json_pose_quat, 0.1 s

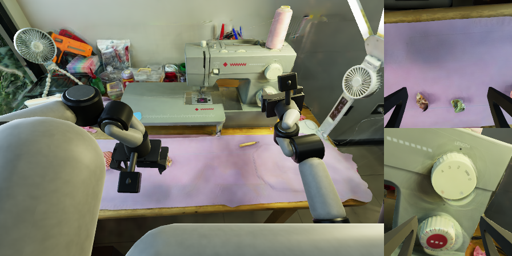R 586 -211 191, 100 1 1, 1 -96 26, 69. L 344 190 94, -1 3 -100, 1 100 3, 89. Base. Camera 65 60 545, 70 0 -72, 0 -100 0
{"right": {"position": [0.586, -0.211, 0.191], "rotation": [0.092, 0.697, 0.097, 0.704], "gripper": 0.069}, "left": {"position": [0.344, 0.190, 0.094], "rotation": [0.007, -0.003, -1.000, -0.017], "gripper": 0.089}, "base": [0.000, 0.000, 0.000]}

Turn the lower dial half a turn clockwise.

{"right": {"position": [0.586, -0.210, 0.197], "rotation": [0.136, 0.690, 0.146, 0.696], "gripper": 0.071}, "base": [0.000, 0.000, 0.001]}
